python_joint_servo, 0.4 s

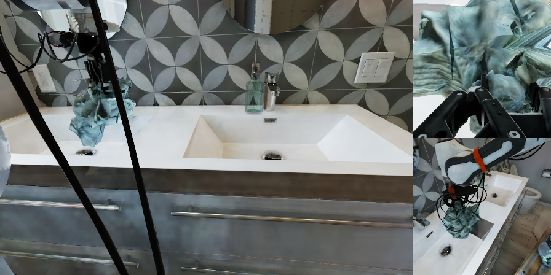R joints 17 8 16 -111 -3 120 55, 504 318 136, 1 1 -100, 35 94 1, 45. Camera 14 -273 272, 82 37 -44, 39 -92 -4
arm.servo_j([0.294, 0.144, 0.280, -1.930, -0.055, 2.091, 0.963])
arm.gripper.move(0.045)

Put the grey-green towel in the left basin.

arm.servo_j([0.307, 0.213, 0.300, -2.043, -0.093, 2.262, 0.820])
arm.gripper.move(0.007)
